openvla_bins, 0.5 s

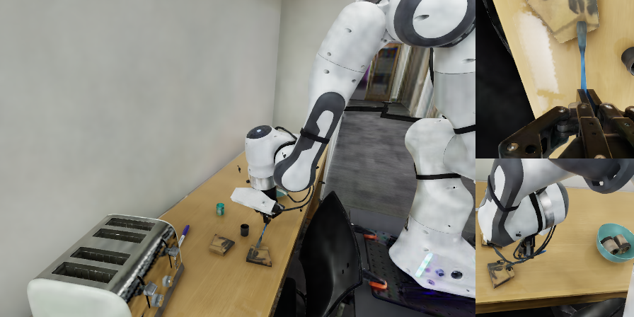R 101 210 859, 13 82 55, -82 -22 52, 7. Camera 607, 2 -93 -37

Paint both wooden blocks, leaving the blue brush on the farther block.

145 115 123 136 133 129 1
